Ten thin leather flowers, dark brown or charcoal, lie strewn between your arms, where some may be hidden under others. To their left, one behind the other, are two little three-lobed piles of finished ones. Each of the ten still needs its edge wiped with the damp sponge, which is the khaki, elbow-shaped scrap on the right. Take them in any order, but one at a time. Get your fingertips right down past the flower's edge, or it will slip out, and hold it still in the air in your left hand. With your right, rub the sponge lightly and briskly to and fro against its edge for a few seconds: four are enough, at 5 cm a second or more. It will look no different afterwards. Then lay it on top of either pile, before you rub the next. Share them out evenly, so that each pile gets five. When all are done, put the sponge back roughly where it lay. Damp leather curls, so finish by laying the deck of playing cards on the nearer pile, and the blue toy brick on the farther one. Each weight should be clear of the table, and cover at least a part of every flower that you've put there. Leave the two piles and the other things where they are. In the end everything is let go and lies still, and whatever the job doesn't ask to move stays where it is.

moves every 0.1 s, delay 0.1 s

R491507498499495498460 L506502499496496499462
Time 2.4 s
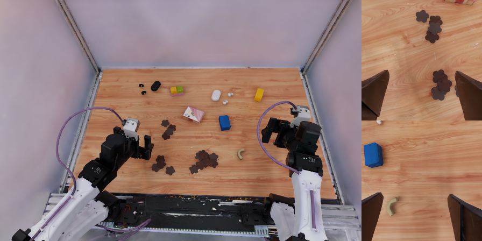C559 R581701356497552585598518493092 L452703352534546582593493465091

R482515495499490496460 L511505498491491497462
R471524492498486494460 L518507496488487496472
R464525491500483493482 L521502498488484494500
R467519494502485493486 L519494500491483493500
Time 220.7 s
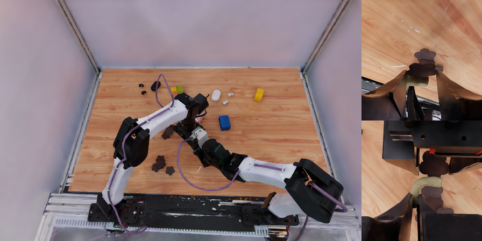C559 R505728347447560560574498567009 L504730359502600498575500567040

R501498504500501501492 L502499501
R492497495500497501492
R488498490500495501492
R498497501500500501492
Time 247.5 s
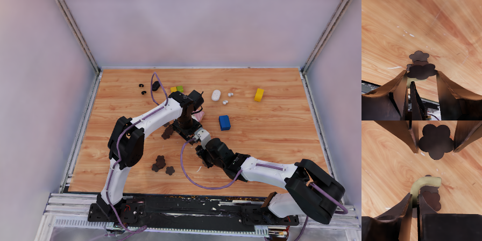C559 R508731346446562557572499569009 L502727363507600502572494569040

R496491506503501502492 L499505499
R499496503 L499505499
L499505499
L499505500
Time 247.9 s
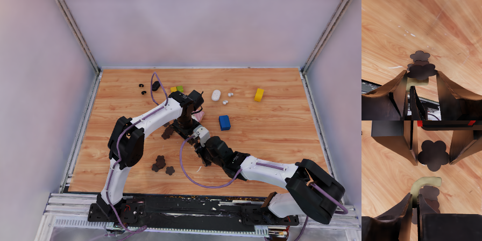C559 R506728348445559559573499569009 L502728362506600501572494569040

L499504500
L500503500
hold
hold
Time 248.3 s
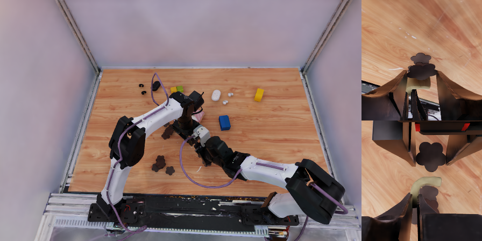C559 R506728348445559560573499568009 L502729362506600501572496569040

hold
R502501501 L505501494500501500490
R503501502499501500492 L509503489500503500490
R498501497499499500492 L510503488500504500490
R493501492499497500492 L509503488500503500490
R503501502499501500492 L508502489500503500490
R514501513499506500492 L506503492
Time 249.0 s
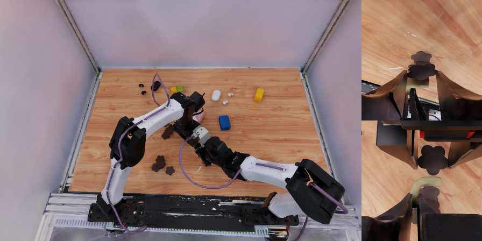C559 R506728348445559559572499569009 L503729361506600500573496568040

R512501511499505500492 L505503494
R504501503499502500492 L504502494
R492501491499496500492 L504502494
R487501485499494500492 L504503494
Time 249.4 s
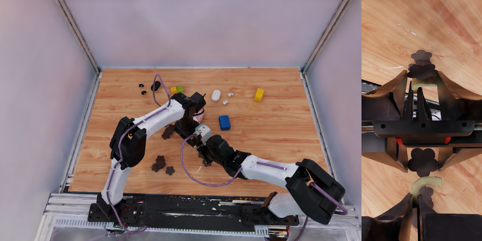C559 R508728350447559561575499567009 L503729361506600500573496568040

R499501498499500500492 L504503495
R514501513499506500492 L502502496
R512501512499505500492 L501502497
R504500504500502500492 L500502497
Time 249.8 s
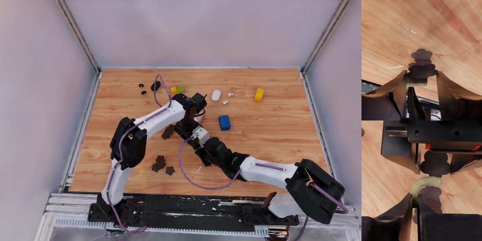C559 R506728348445559560573499568009 L504729360506600501574495567040

R493501492500497500492 L500501496
R488500487500494500492 L499500496
R499500499499499501492 L500499497
R511500512499504501492 L501499499
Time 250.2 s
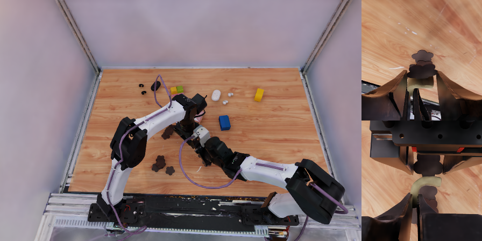C559 R507728348447559560574497568009 L503730360505600500574496567040

R509500510499503501492 L502498500
R501500502499500501492 L502498500
R492500492500496501492 L501498498
R488500488500494500492 L500499498
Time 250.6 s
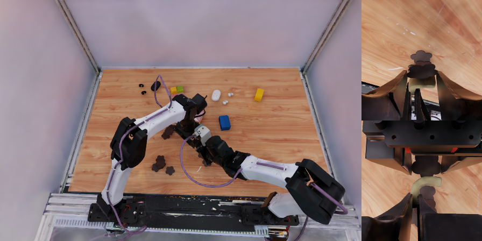C559 R508728349447559561574498567009 L504730360505600501574495567040

R498500499500499500492 L500499498
R510500512500504501492 L502498500
R508500510499503501492 L503498501
R500500502499500501492 L503498502
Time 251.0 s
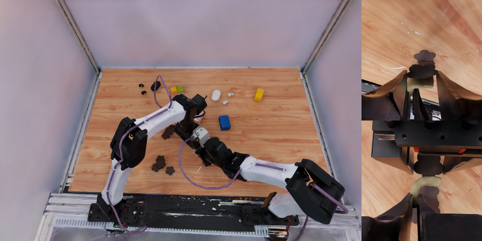C559 R507728349446559560574498567009 L504730360505600501574495567040

R493499494500497501492 L501499499
R488499489500495501492 L500499498
R499500500500500501492 L500499498
R510500512500505501492
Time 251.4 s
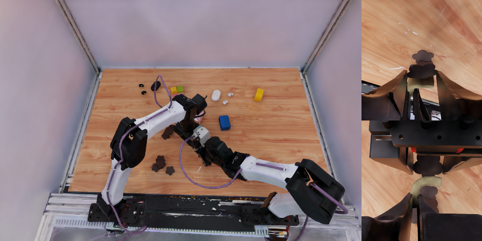C559 R507728348446559560574498568009 L503730359504600500574497567040

R508499510499503501492 L503499501
R500500502499500501492 L503499502
R493499494500497501492
R488499489500494501492 L499499498
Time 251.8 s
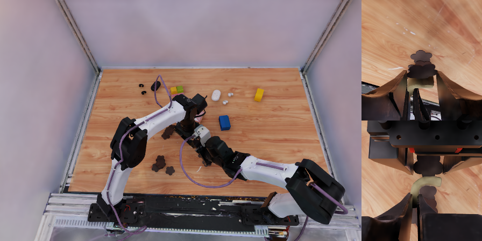C559 R507728349447559560574498567009 L504730360505600501574495567040

R499499501500500501492 L500499498
R510499513499504501492
R507499510499503501492 L502499501
R500499502499500501492 L502499502
